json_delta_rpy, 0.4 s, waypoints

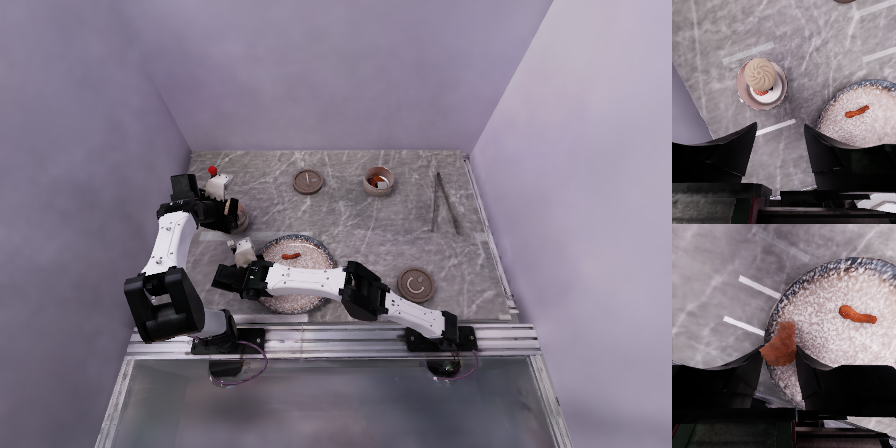R 169 240 43, 58 23 -78, 41 -91 3, 49. L 327 339 139, 58 -19 -79, -32 -95 0, 75. Camera -177 20 954, 52 -2 -86, -1 -100 2

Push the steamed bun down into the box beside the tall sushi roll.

{"right": {"position": {"x": 20.5, "y": -25.1, "z": 80.8}, "rotation": {"roll": 4.4, "pitch": -5.8, "yaw": -1.4}, "grip": 0.47}, "left": {"position": {"x": -0.2, "y": 0.2, "z": 0.0}, "rotation": {"roll": 0.1, "pitch": -0.1, "yaw": 0.0}}}
